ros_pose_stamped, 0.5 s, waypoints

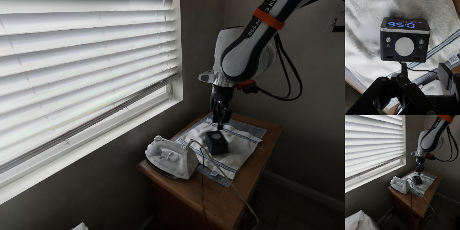R 580 11 153, 4 4 -100, -74 67 0, 49. Camera 343 568 531, 56 -67 -49, -78 -62 -6
pose: {position: {x: 0.5803, y: 0.0110, z: 0.1534}, orientation: {x: -0.406, y: 0.914, z: 0.009, w: 0.025}}
gripper: {position: 0.0490}

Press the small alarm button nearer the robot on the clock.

pose: {position: {x: 0.5681, y: 0.0080, z: 0.1587}, orientation: {x: -0.404, y: 0.915, z: 0.002, w: 0.009}}
gripper: {position: 0.0878}
